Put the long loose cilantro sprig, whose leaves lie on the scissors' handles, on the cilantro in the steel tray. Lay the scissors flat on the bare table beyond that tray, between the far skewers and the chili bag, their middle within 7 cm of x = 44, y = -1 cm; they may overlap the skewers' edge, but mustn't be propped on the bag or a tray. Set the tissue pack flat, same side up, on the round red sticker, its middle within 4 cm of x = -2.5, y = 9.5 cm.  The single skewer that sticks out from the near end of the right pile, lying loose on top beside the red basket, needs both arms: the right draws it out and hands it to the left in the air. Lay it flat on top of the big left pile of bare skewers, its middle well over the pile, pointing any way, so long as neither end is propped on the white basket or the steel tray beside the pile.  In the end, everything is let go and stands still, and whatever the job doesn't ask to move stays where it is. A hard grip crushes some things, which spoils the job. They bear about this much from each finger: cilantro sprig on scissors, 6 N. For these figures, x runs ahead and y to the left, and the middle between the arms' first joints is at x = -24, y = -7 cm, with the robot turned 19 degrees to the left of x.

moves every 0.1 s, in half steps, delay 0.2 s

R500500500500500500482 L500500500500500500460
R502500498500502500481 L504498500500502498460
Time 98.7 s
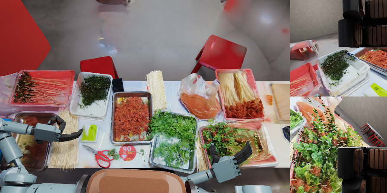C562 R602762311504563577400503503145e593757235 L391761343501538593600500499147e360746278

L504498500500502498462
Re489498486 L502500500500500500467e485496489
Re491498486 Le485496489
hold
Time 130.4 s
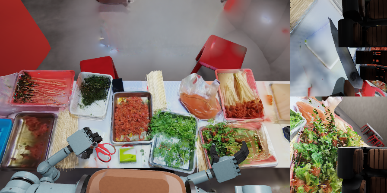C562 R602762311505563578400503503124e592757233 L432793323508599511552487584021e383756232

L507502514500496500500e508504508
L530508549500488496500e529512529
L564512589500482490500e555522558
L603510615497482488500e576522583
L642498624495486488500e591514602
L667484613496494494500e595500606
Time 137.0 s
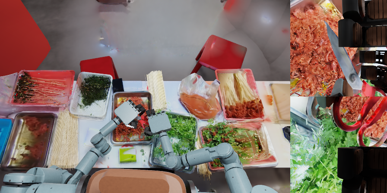C562 R512788349499600491483491402097e590731300 L491788363508599510544488589036e416755269

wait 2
L494486500
L488470501
L482458501
L476454501
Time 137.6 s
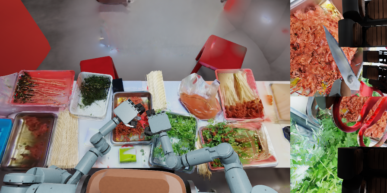C562 R512788349499600491483491402096e590731300 L490784363509599509544488589037e412755269

L468444499
L464436500
L478462501
L494494502
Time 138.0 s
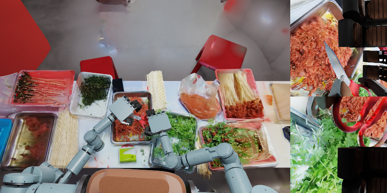C562 R512788349499600491483491402096e590731300 L484772363509599508543489589037e403756271

hold
hold
hold
hold
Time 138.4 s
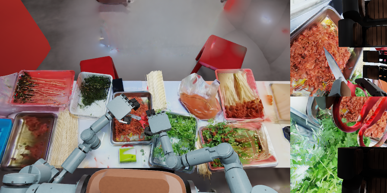C562 R512788349499600491483491402096e590731300 L483771363508599510544488589037e398756273

R507506512498502498490e500498502
R528522539494508494490e500492506
R555538572490518490490e500486510
R579542601486524491490e499480514
R595534618484530497490e501476518
R601520620484534503490e501474516
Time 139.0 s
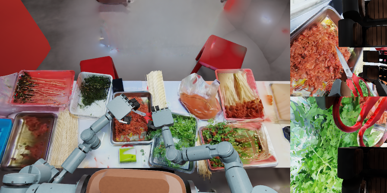C562 R523796363503598482471483406096e590728302 L483771363508599510544488589037e398756273

R601500616488536507490e499474516
R586486596493532512490e499478514
R570480577497524512490e500482510
R542484546498514508490e500488506
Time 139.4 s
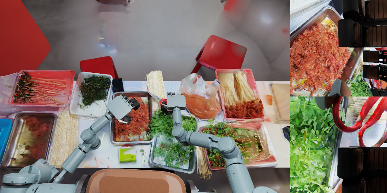C562 R545798387492596473449472419096e590723305 L483771363508599510544488589037e398756273

R513492517500506504490e498496502
R502498504
hold
hold
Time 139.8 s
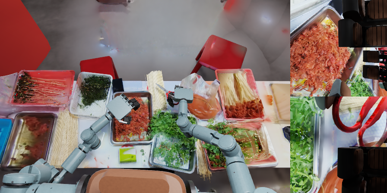C562 R550795393487595473445470422096e590722306 L483771363508599510544488589037e398756273

hold
R502508500e496502498
R506526500498500498490e486512493
R510544500496502496490e473522485
R508552498e463530480
R506550498e461532474
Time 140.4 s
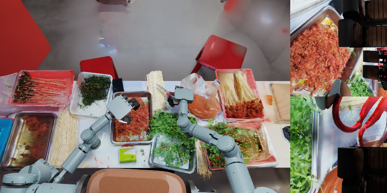C562 R551800394486595471444469423096e587724304 L483771363508599510544488589037e398756273

R504542498e457532470
R496530498e455530468
R490518498502498500490e459526470
R500500500500500500490
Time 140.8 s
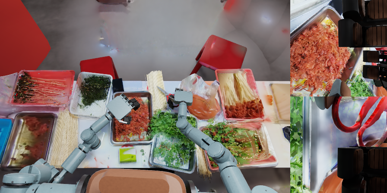C562 R552807395487595473443471423097e580730299 L483771363508599510544488589037e398756273

R500500500500500500490
R502492508
R504494504
Re506494506
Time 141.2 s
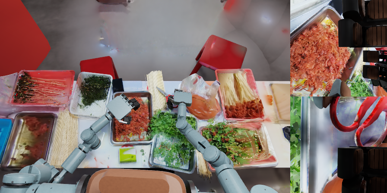C562 R551808394488595473445470422097e577732297 L483771363508599510544488589037e398756273

hold
hold
hold
hold
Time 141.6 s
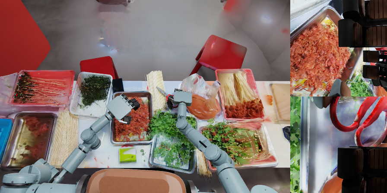C562 R551808395486595473445470422097e578731298 L483771363508599510544488589037e398756273

R498500500
R496502498
R496502498
R496502498
R496502498
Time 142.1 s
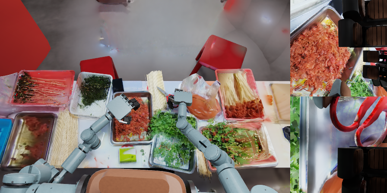C562 R551808395487595473444470423097e577731297 L483771363508599510544488589037e398756273

hold
R496502500
R496504498e484508491
R496502498
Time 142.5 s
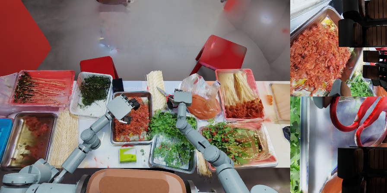C562 R551809395486595472444470423097e576732297 L483771363508599510544488589037e398756273

R496502498
R496502498
R496502500
hold
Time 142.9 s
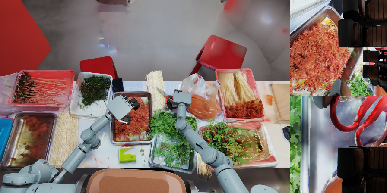C562 R550809394487595473444470423097e574733296 L483771363508599510544488589038e398756273

hold
hold
hold
hold
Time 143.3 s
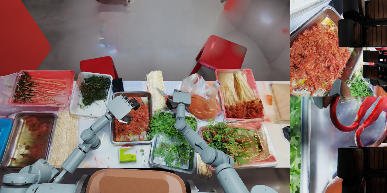C562 R550810394487595473444470423097e574732296 L483771363508599510544488589038e398756273

R500498500500500500520
R500500500500500500520
R500502500500500500511
hold
hold
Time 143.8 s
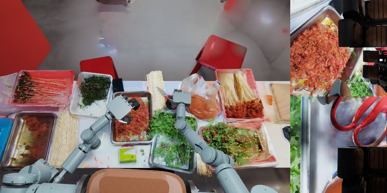C562 R550809394487595473444470423104e574732296 L483771363508599510544488589038e398756273

hold
hold
hold
hold
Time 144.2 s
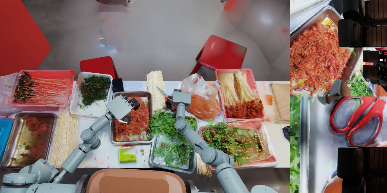C562 R550809394487595473444470422104e578731298 L483771363508599510544488589038e398756273

hold
R502472496
R502442492
R511410475502502508500e636460546
R522406459500502508500
R534418448
R538422446
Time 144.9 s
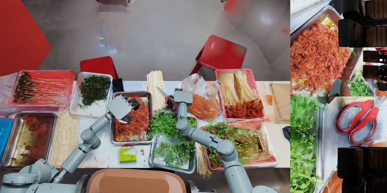C562 R552796388488595472444470422105e595726302 L483771363508599510544488589038e398756273

R537434438508510502491
R535444432514520499491e535534466
R524468451510516500486e513536469
R511492467504512502489
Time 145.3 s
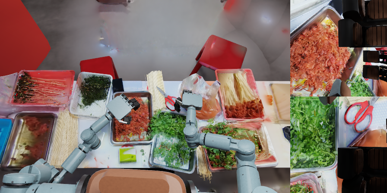C562 R560780375487597479438476425096e610725300 L483771363508599510544488589038e398756273

R509490478504508500500
R507490478506508500500
R511490477506510498500
R509490476506508498500
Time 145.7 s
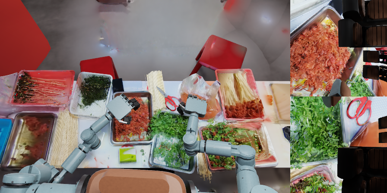C562 R563777369485598485432479430082e611730297 L483771363508599510544488589038e398756273

R507492480504506500500
R507492482504508500488
R509490480506510500487
R509490478506508500500
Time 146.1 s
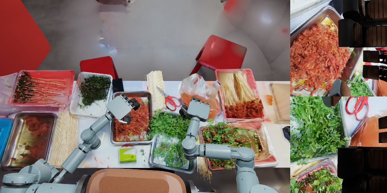C562 R566775365485598490427482434075e611732295 L483771363508599510544488589038e398756273

R511490477506508500500
R509492478504508500500
R509490476504508500500
R507492480504508500500
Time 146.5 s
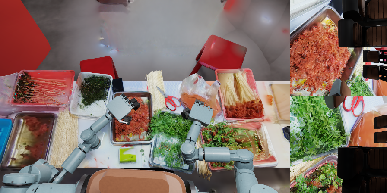C562 R568772360485599496423485438069e610734293 L483771363508599510544488589038e398756273

R507492482504508498488
R509490480506508498488
R509490478506508500500
R509490478506508500500
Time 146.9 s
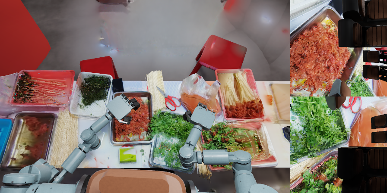C562 R570770356486599501419489443056e608736292 L483771363508599510544488589038e398756273

R509490478506508500500
R509490476506508500500
R509492480504508500500e491518482
R518478461510516498487e483526475
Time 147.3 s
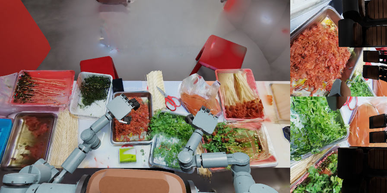C562 R573767351486599507415492448056e607738290 L483771363508599510544488589038e398756273

R529460439518526497488
R522438445508516500487
R518416457500502502489
R507448482e497512486
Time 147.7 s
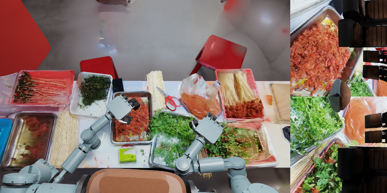C562 R578759340490598515409498459036e604742287 L483771363508599510544488589038e398756273

R500490498
hold
hold
hold
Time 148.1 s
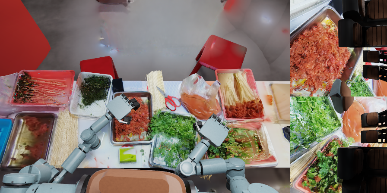C562 R578752338488598516409496458030e603743286 L483771363508599510544488589038e398756273

R500504498500502500500e498504496
R502512496502504504500e497512484
R504526492504508510500e498524466
R509540484507512512500e498534446
R515550475507514512500e497540428
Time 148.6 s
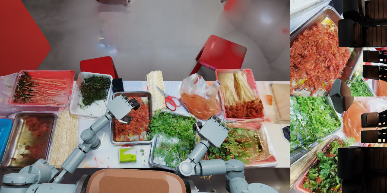C562 R579754337486597519408494461030e603745281 L483771363508599510544488589038e398756273

R520558465507516512500e496542414
R528566455504518508500e496540400
R535572442502518504500e495532388
R539576430504516500500e495524378
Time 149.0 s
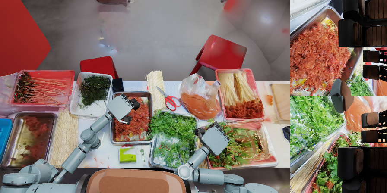C562 R583766331480594527405488471031e602753264 L483771363508599510544488589038e398756273

R540578418502512494500e494512372
R540578404495510488500e494500370
R535574396491504486500e492488372
R529570391489498486500e495476378
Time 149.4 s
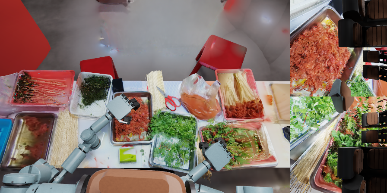C562 R591782314486594531402492480031e601756238 L483771363508599510544488589038e398756273

R523564387485496487500e495468388
R517556391483494489500e494462404
R512548399486492493500e496460416
R508538414486490493500e497464434
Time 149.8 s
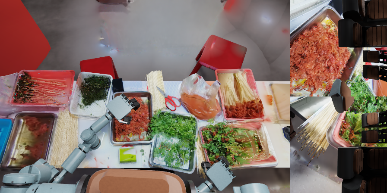C562 R596795291493597524403499477031e600751215 L483771363508599510544488589038e398756273

R505526434488492495500e498472454
R502514462492496496500e497484476
R499506486e498494492
R500502498
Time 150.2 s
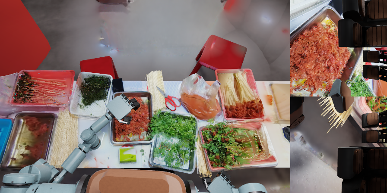C562 R597801278496599515404500472031e599745204 L483771363508599510544488589038e398756273

hold
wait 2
R498504498e496500500
R494516490e488502501
R489532480500502502500e480504505
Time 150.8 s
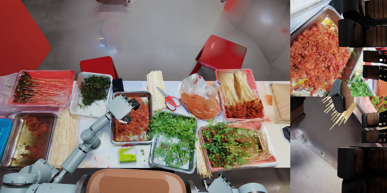C562 R597801277496599515404500472031e598745203 L483771363508599510544488589038e398756273

R485542473e472506507
R483546469e466508508
R482546463498502498500e462506510
R480544461e460506512
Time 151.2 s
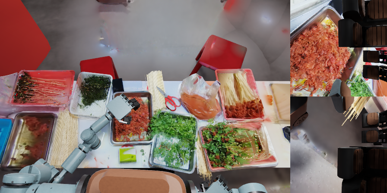C562 R594810271495599516404499472031e593746204 L483771363508599510544488589038e398756273

R478538463e462504510
R482532467498498498500e466502510
R485524473e472500507
R489514478500498500500e478500505
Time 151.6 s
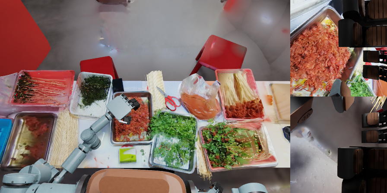C562 R590818263496599515404500473031e585747206 L483771363508599510544488589038e398756273

R493508486e488500503
R498504494e494500502
hold
hold
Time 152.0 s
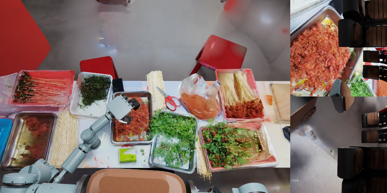C562 R589820260496599515404500472031e582747207 L483771363508599510544488589038e398756273

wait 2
R513500513e512504501
R538500546e540508504
R555494570e558512509
R545490558e548508508
